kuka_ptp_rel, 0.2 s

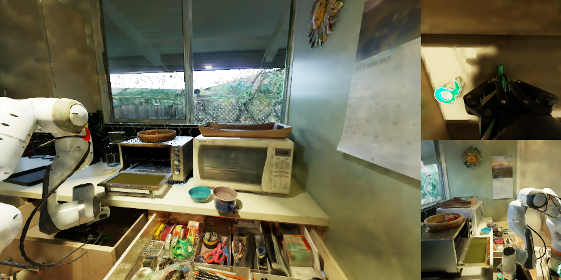R joints 30 34 -2 -146 -37 182 44, 315 236 18, -1 1 -100, -36 93 1, 12. Camera 25 -580 689, 86 48 -19, 49 -87 0

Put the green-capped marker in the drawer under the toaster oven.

PTP_REL {A1 0.11, A2 0.08, A3 -0.12, A4 0.04, A5 -0.11, A6 0.06, A7 0.12}
GRIP(0.0)
